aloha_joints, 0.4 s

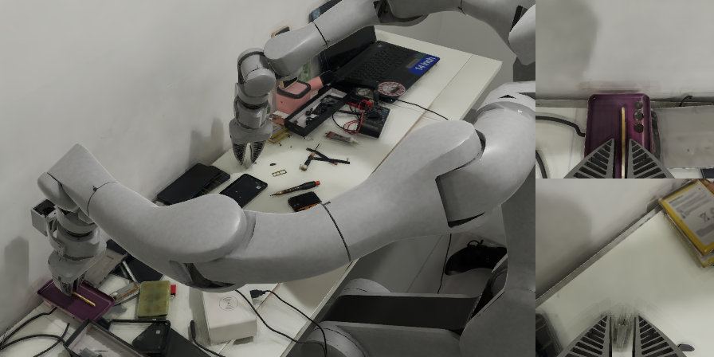R joints 20 -24 -119 -75 170 9 -63, 635 -178 22, 26 -22 -94, -65 -76 -1, 22. L joints 6 52 64 -64 -95 63 23, 667 380 44, 38 0 -92, 0 -100 0, 11. Camera -79 780 926, 43 -64 -63, -83 -55 -1
[0.104, 0.904, 1.117, -1.122, -1.656, 1.108, 0.398, 0.09, 0.345, -0.422, -2.075, -1.315, 2.963, 0.159, -1.097, 0.19]

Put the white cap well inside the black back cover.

[0.049, 0.941, 1.119, -1.167, -1.766, 1.167, 0.495, 0.09, 0.319, -0.427, -2.050, -1.309, 2.934, 0.152, -1.105, 0.18]
